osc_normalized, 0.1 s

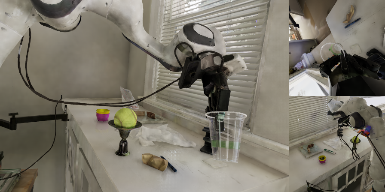R 654 -172 110, -21 -58 -78, 24 75 -62, 7. Camera 317 -591 241, 29 95 -13, 96 -28 9

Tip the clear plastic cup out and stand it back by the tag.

[0.002, 0.002, -0.005, 0.068, -0.024, 0.001, 0.84]
